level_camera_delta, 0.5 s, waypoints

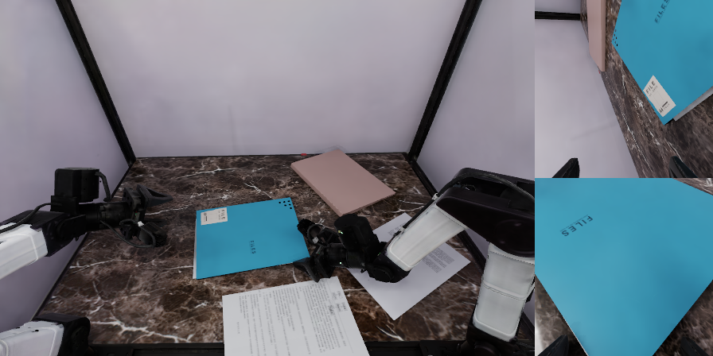R 88 644 447, -69 56 46, 55 0 83, 84. L -260 476 458, 67 48 57, -36 88 -32, 65. Camera 657, -2 64 77, 100 2 0

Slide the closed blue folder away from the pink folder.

R500506497498500498501 L500500500500500500501
